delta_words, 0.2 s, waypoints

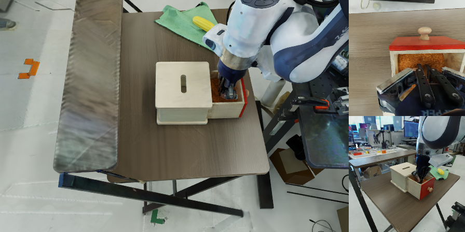R 140 695 428, -5 100 0, 3 1 -100, 10. Camera 755, 0 89 45, 100 0 0

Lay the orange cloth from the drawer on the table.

R right 21 up 5 tipaway 0 close 10
